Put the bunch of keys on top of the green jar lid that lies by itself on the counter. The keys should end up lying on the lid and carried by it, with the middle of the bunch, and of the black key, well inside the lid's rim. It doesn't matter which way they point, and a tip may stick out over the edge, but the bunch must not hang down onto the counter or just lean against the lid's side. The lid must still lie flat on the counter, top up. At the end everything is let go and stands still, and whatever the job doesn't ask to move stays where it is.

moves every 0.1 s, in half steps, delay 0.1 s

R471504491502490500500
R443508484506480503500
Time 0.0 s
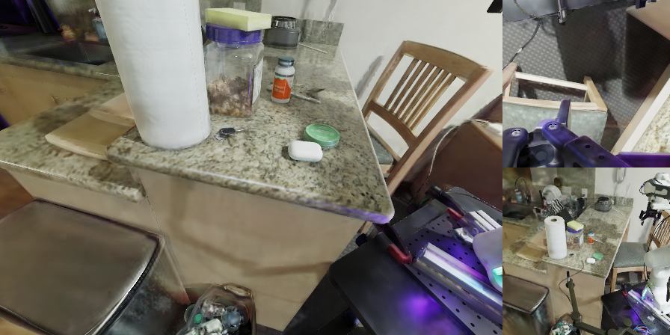C541 R624507376493599488404490474086e653439267

R396516472508468503492
R359520462511460507492
R340524454515452508490
R336524451517448510500
R338524452517444510492
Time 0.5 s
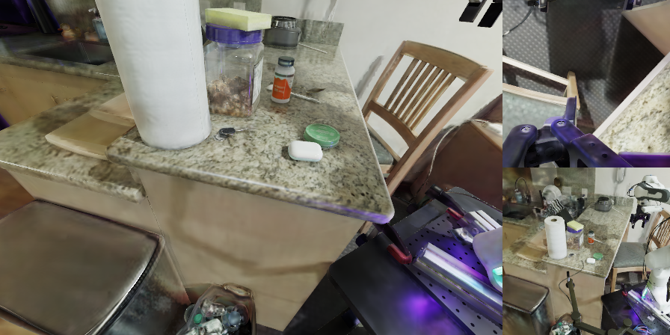C541 R603510371495599491411491455076e655439267

R340524452517442512500
R340524454517438512493
R338526456515436512500
R335530457515434510493
R333532459513434509500
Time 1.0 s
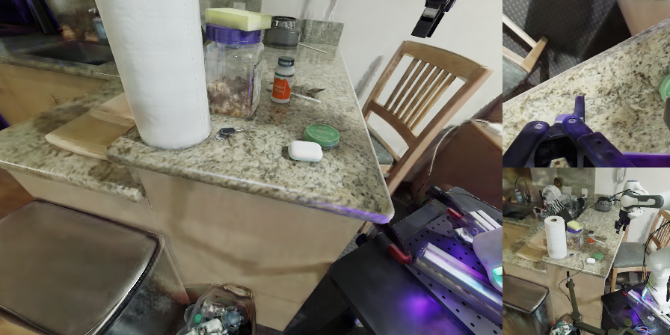C541 R574514361493600500435495424066e657439271

R331534459513436509492
R329534461513436509500
R327534463511438509493
R325534462511440507500
R323540464509444507493
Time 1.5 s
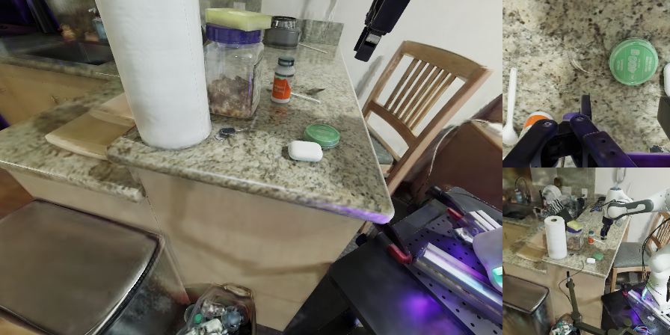C541 R545521352487599506470502405056e651434281

R321546464507446507500
R340544472508452505493
R358540478508456505500
R391528489506470503493
R416516498506480503500
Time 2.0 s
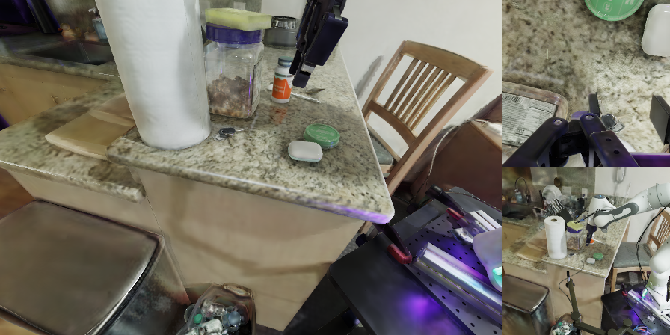C541 R518530344482598507499507400046e636432292

R445504505504488502500
R463496506504492502500
R477492508504494502500
R481492506504494502500
R483492506504496500500
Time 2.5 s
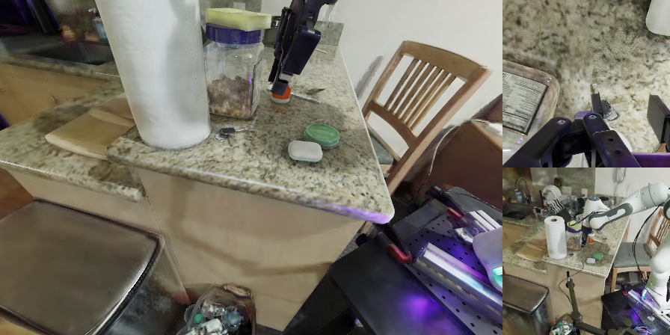C541 R512532343481598506504507400041e629432296

R483494506
R485494505
R490498503
R494500501
hold
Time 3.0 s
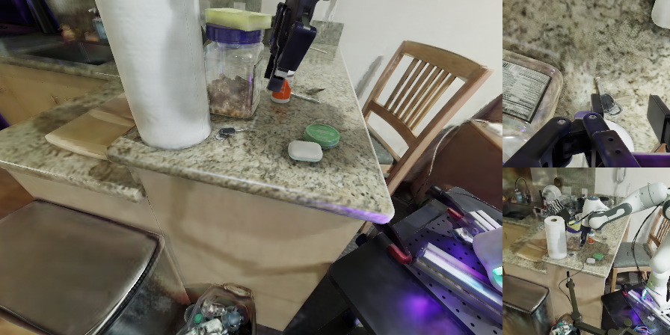C541 R510531344481598508505509401041e629432297

hold
hold
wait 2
R498514500499498508500
R492530501500498516500
R488558503499496526500
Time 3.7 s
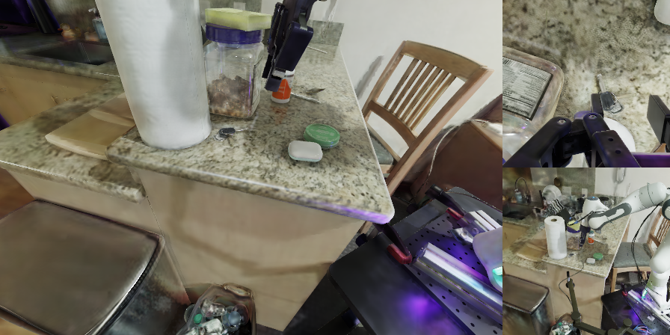C541 R508531344479597508506510401041e628432298

R488584501497494534500
R494582501496494536500
R500572504497494534500
R506550505499496526500
R508534505500496518500
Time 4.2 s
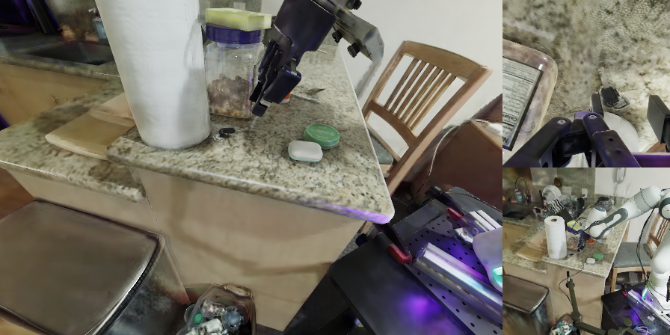C541 R504543345460591506507509401041e625432300

R510518503501498512500
R510508503499500506500
R512504503
R512502503
R512502503
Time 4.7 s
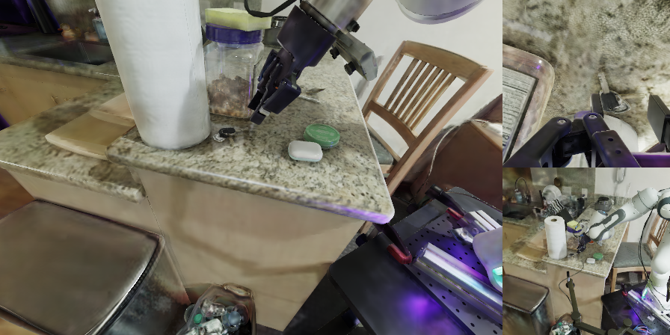C541 R503546345455589505508510401041e623433301

R512502503
R512502503
R510502501
R508498499
R504496498
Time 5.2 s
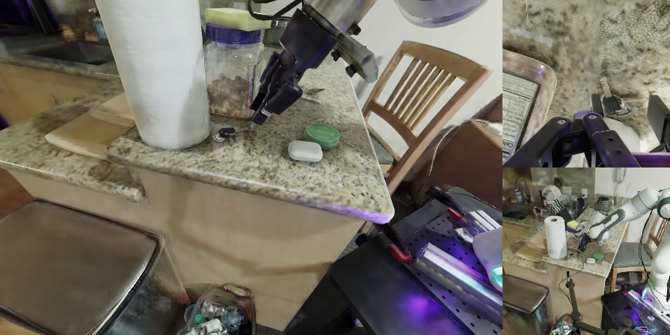C541 R504547345455589505507509401041e623433301

R504494498
R502494498
R502496498
hold
hold
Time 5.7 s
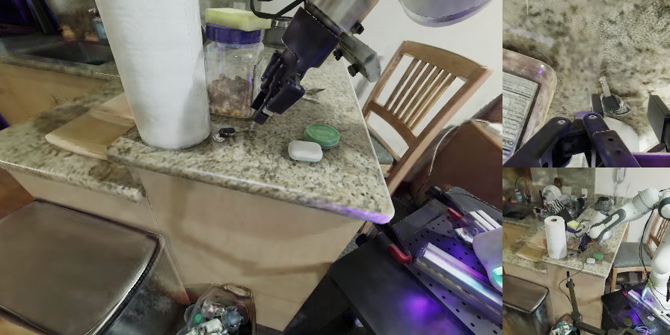C541 R505546345454589505507510401041e624432301

hold
hold
R490516499500498502500
R480532500497496506500
R470544501497496508500
R463556506495496508500
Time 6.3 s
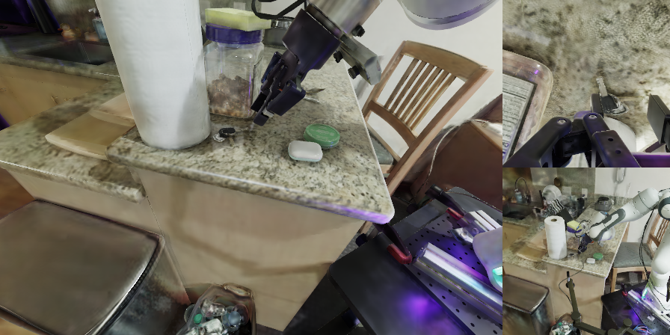C541 R504548344452588504508509401041e623433301

R461554510497496506500
R458544514
R460530516
R463520512
R467512511
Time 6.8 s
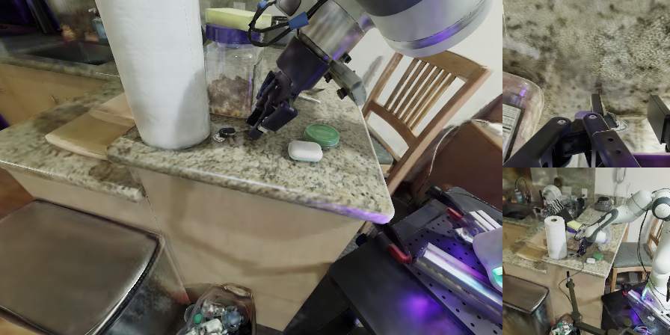C541 R502555344450587501510507401041e617434304

R471508509
R473506507
R475504508
R477504506
R477506506
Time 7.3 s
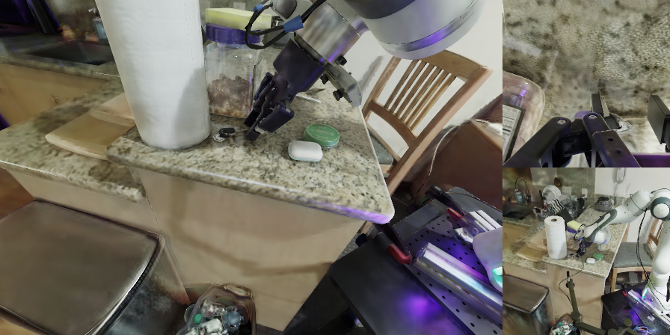C541 R501556345450587501510507401041e615435305

R479506506
R485506505
R490504503
hold
hold
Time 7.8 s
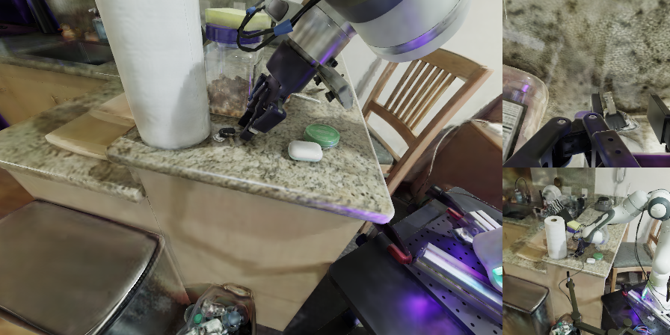C541 R498557346450586502510508401041e613436306

R502496498
R504496498
R504496498
R506496499
R506496499
R506496501
R506496501
R506496501
R506498499
R506500499
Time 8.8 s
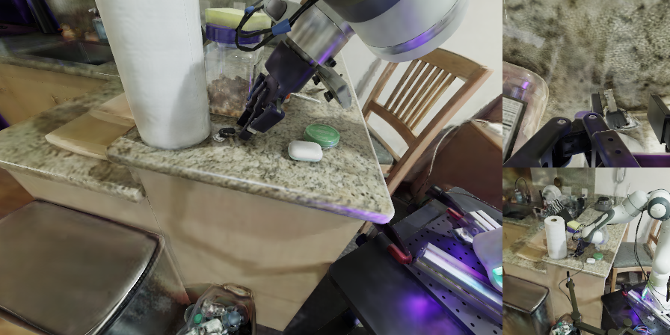C541 R498556346449586502510508401041e612436306

R506502497
R506502497
R506502499
hold
hold
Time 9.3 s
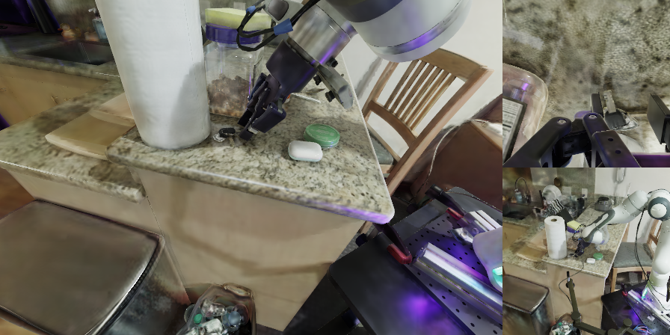C541 R498556346450586502510508401041e613436306

hold
hold
hold
R498500500500498500460
R498500500500500500460
R498500500498500500461
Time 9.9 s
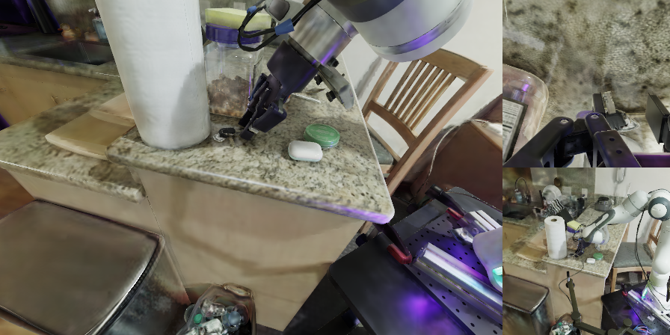C541 R499556346450586502510508401034e613435306

R498500500498500500471
R498500500498500500480
R498500498498500500489
R498500498498500500494
R498500498498500500494
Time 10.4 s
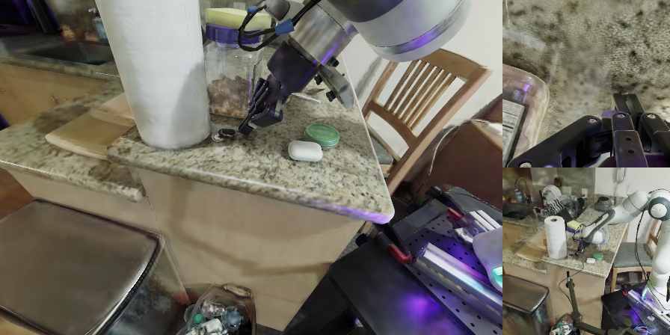C541 R499556346450586502510508401006e613435306

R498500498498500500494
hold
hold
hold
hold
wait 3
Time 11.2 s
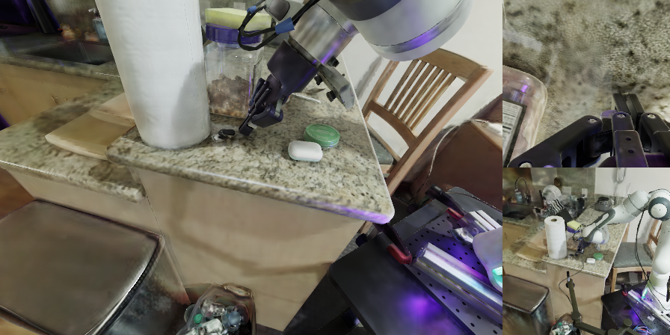C541 R499556345450586501510507401006e614435305

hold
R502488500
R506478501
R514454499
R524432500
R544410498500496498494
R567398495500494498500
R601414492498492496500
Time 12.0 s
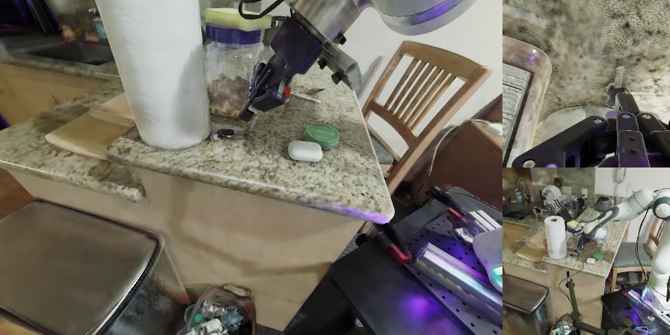C541 R499547345449586499512506401000e620434303

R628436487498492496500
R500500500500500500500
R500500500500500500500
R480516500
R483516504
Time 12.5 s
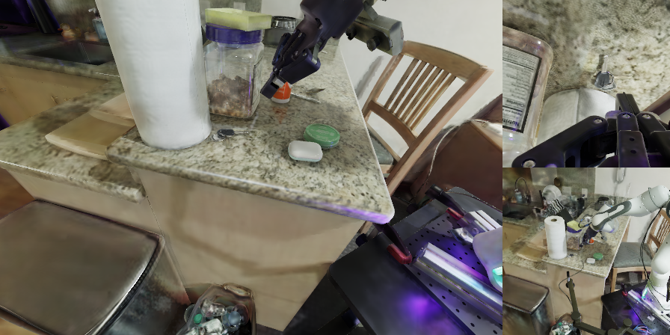C541 R508536344448585495514503401000e633431297

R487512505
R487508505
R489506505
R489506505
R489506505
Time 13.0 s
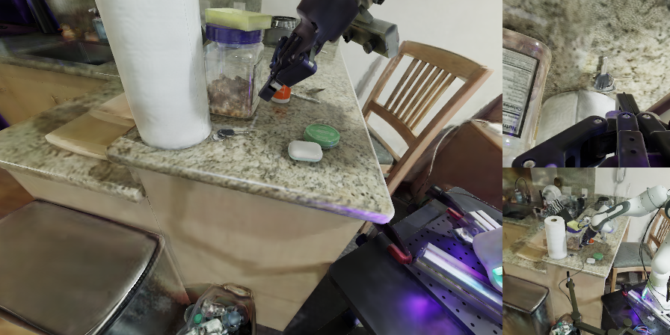C541 R507537344449586495515503401000e631432298

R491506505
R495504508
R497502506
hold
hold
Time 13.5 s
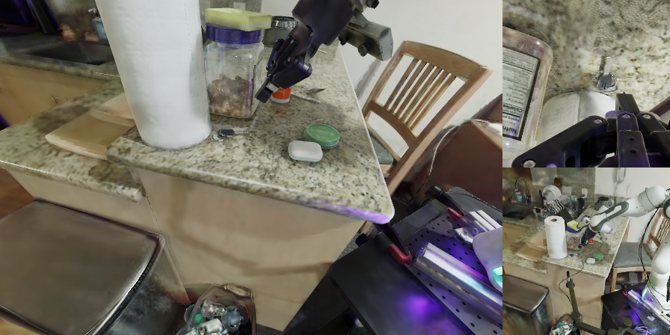C541 R506538344449586495514503401000e630432299

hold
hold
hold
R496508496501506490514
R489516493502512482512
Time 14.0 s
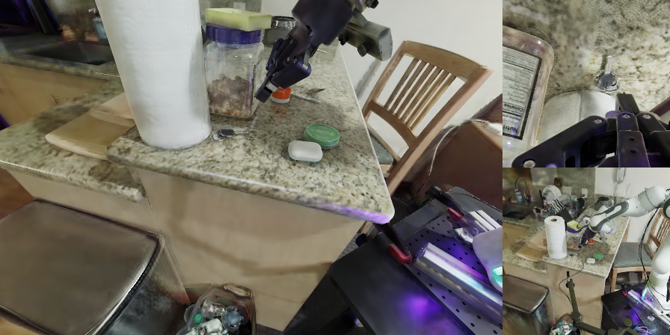C541 R505538345449586496513503401001e629432299

R477530488503518472523
R467540485502524464514
R465550486500528458525
R465556490499530454517
R472554501499530454516
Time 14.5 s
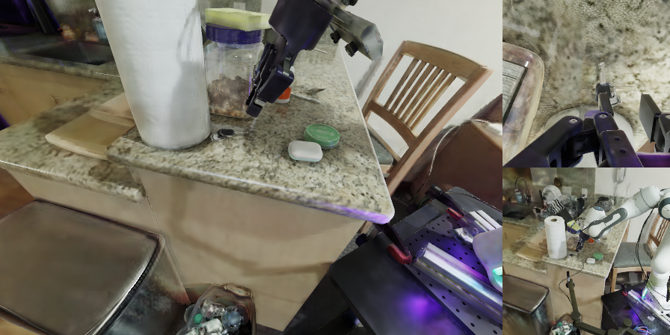C541 R501543341465593504501505400033e623433301

R477548510498528456507
R485538513498522464506
R491528513499518472500
R497516510498510482500
R504508504499506486500
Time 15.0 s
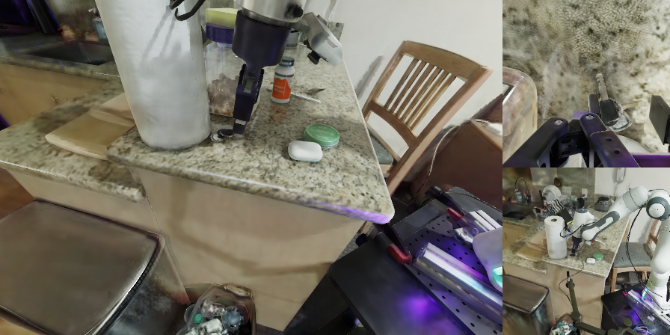C541 R497551341485599508488506401045e611436307

R508502501499502490500
R512498499499502490500
R512498499499500492500
R512498499499500492500
R510498501499500494500
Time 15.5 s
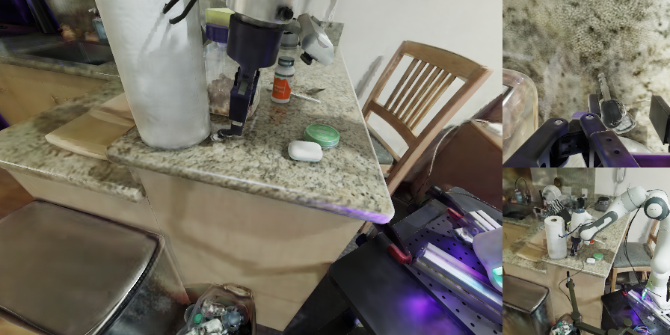C541 R496551342488599508486506401045e609437309

R508500501
R506500503
R504502502
hold
hold
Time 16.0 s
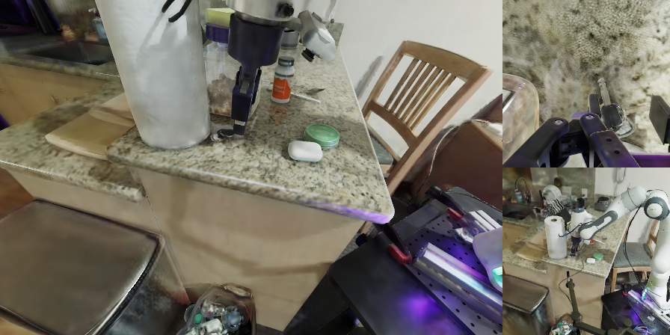C541 R498551342490599507486506401045e609437309

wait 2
R500514502
R501528506
R501534506
R499536506
R496528504
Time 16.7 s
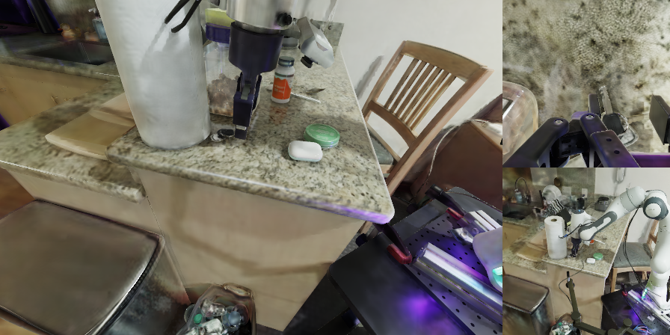C541 R498554342492599507486506401045e608438310

R494520503501500506500
R494512503503500506500
R494506503503500506500
R496504502501500506500
R496502502501500506500
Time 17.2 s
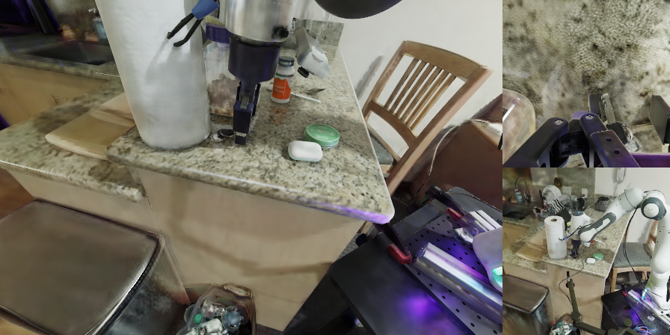C541 R498557342493599507487506401045e606439311

R496502500501500506500
R498504500
R502504500
R504502500
hold
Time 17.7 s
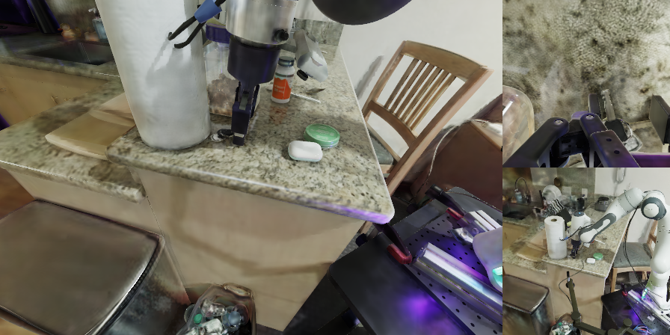C541 R497558342490599507487506401045e606439311

hold
R502496500
R502496498
R502496498
R502496498
R502496498
R502498498
hold
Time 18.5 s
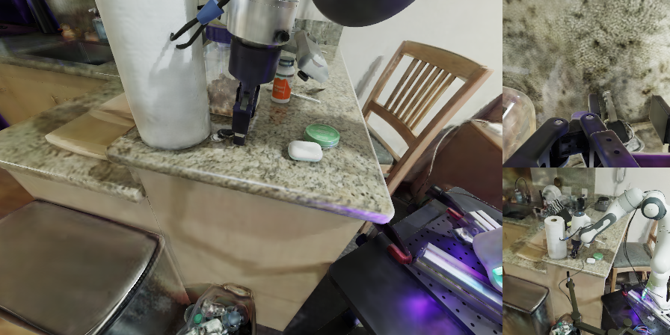C541 R498558343490599508487506401045e607439311

hold
hold
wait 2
R500498500500500500460
R500498498500500500460
R500498498500500500460
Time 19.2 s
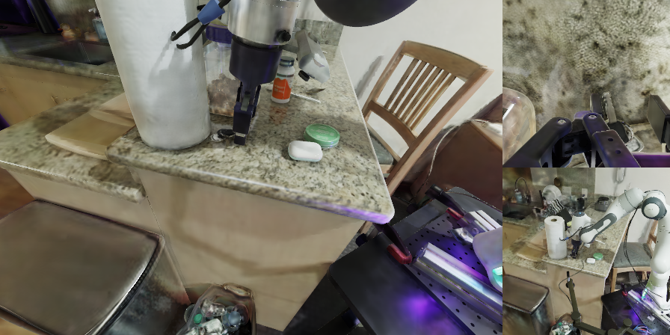C541 R498558343490599508487506401037e607438311

R500498498500500500468
R500498500500500500477
R500500500500500500486
R500500500500500500494
R500500500500500500494
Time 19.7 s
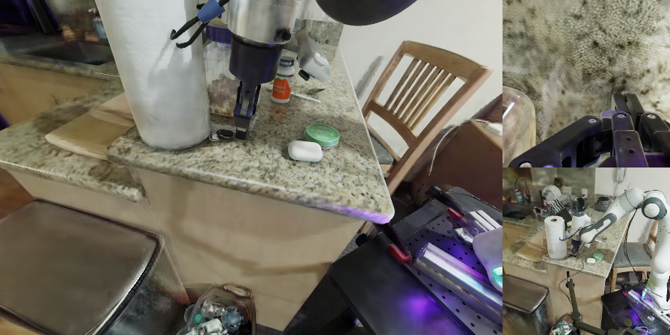C541 R498557343490599508487506401006e607438310

R502494500500500500494
R504486500
R508472501
R512458499
R520440498
R528426497
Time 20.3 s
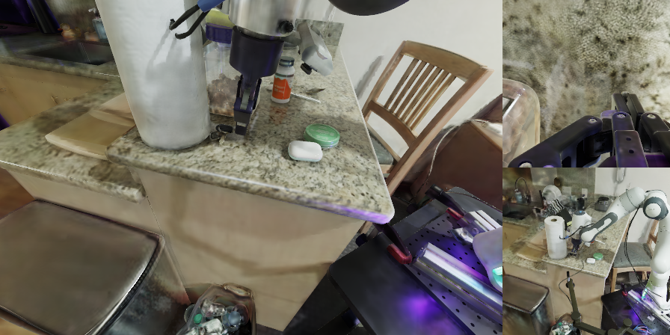C541 R498554343489599509487507401006e609437309

R549414497
R566410499494498497494
R595430499492496497494
R615452499492494497494
R629478499492494497494
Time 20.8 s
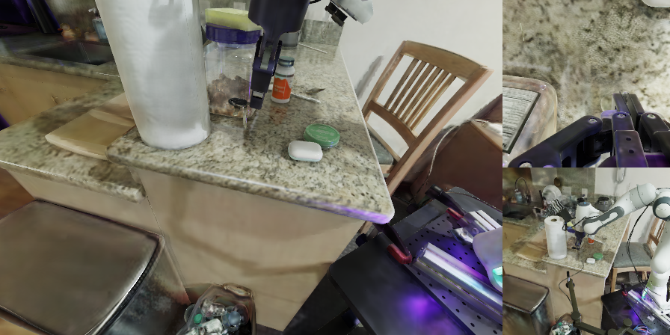C541 R506540343489599508485506401006e620434303

R635494497492494497494
R625502496492494499494
R611502495492494499494
R587500495494494499494
R565498494494494499494
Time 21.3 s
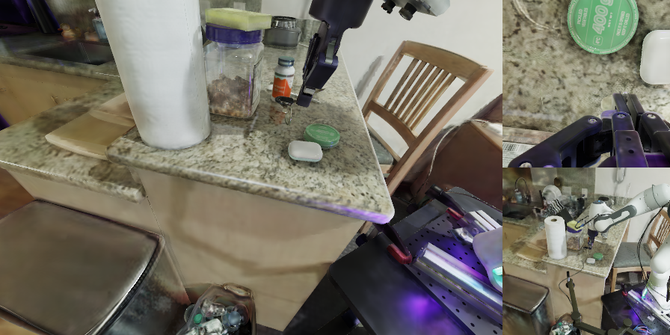C541 R527539344489599504486503401006e635431294

R541496494496496500494
R523496494496496500494
R511496495496496500494
R504496496496494500494
R502496498496494500494
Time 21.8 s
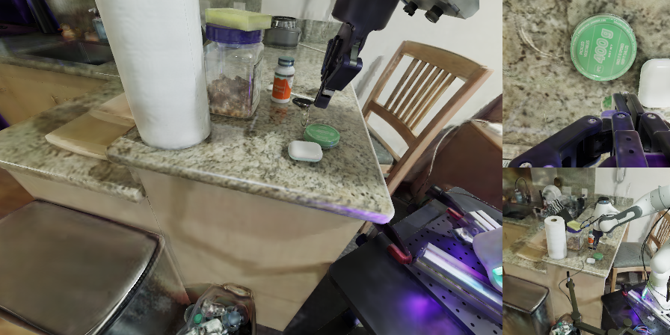C541 R533539343489599504486502401006e641432291

R500496498496496500494
hold
hold
hold
R496496500
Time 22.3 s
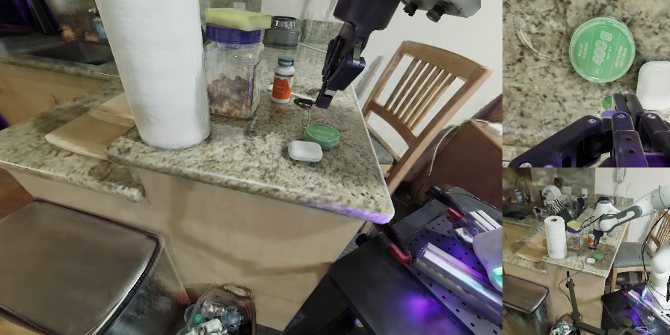C541 R534539343489599502488501401006e641432290

R496498500
R496498500
R496498500
hold
hold
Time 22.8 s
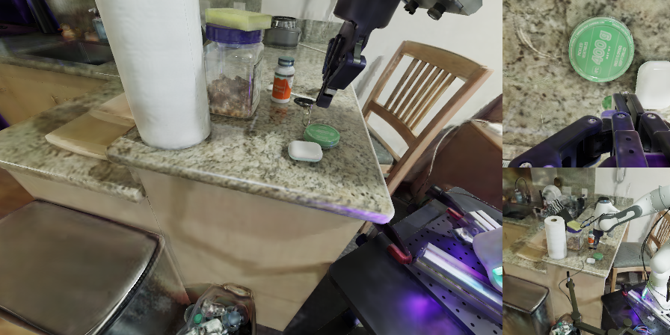C541 R534538343489599502488501401006e641432290

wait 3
R504510500
R510518499
R524524502
R538528506
R549528509
R555524514
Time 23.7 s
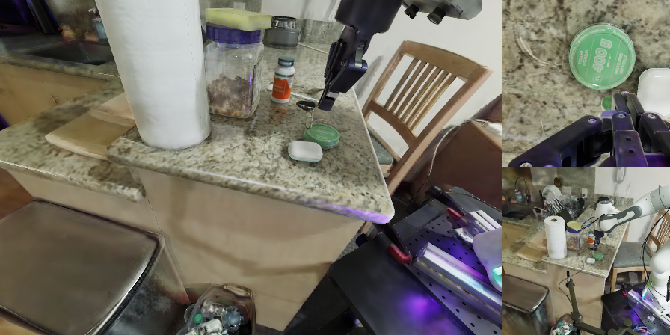C541 R536540343490600501488500401006e641432290

R559518514
R559514514503498506494
R555520514503498506494
R551528511503498506494
R533542507503498506494
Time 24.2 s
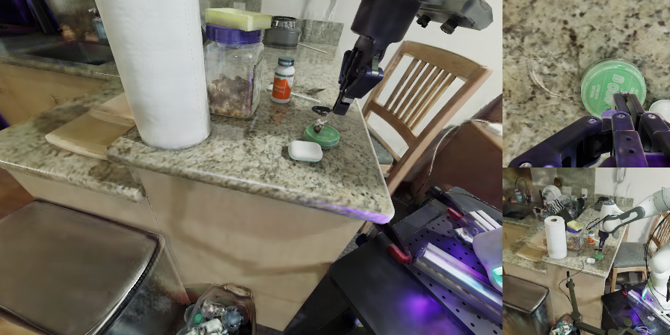C541 R545543346492600500488499401006e644432288

R516550504503498506494
R504548500503498506494
R498544502503500506494
R494536501503498506494
R492530501504498504494
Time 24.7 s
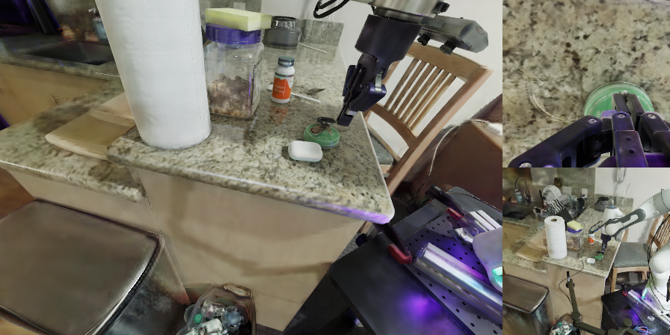C541 R548549346491600500488499401006e645432288

R492522499504498504494
R494518499504498504494
R494514499503498506494
R494512499503498506494
R494512499503498506494
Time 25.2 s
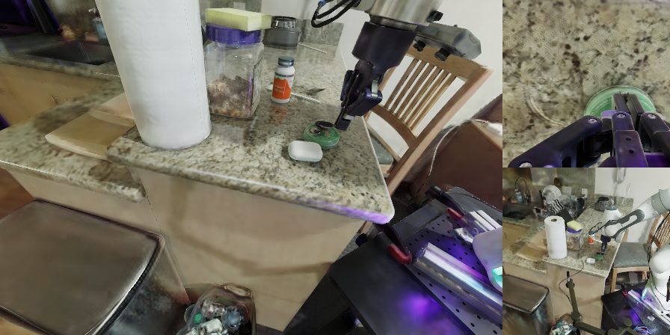C541 R548551346491600500488499401006e643432289

R494512499504498504494
R496510498
R498508498
hold
hold
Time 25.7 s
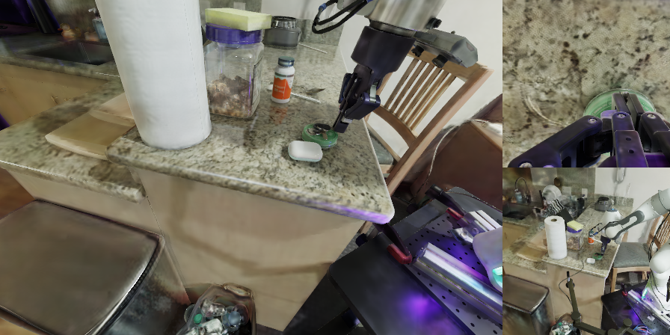C541 R547553346490599501489500401006e643432289

hold
hold
hold
hold
hold
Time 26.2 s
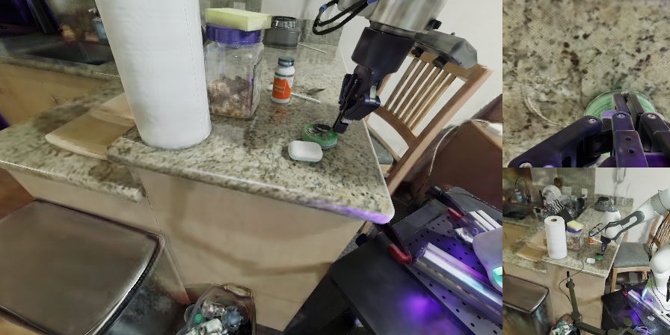C541 R547553346489599501488500401006e643432290

hold
R500498502502500500524
R500498502502500500524
R500498502502500500523
R500498500500500500514
R500498500500500500505
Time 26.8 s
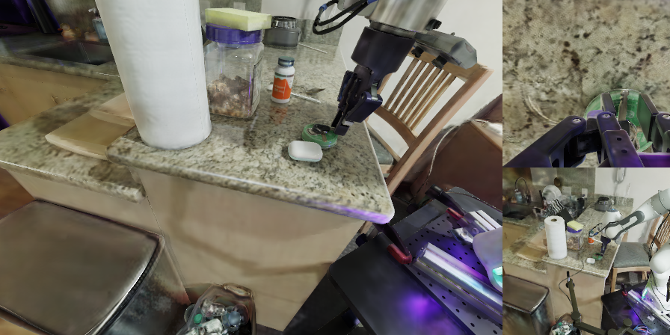C541 R547553346489599502488500401027e643432290

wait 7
R500486500
R502476500
R502448500500500500505
R504424498500500498505
R506406497498500496512
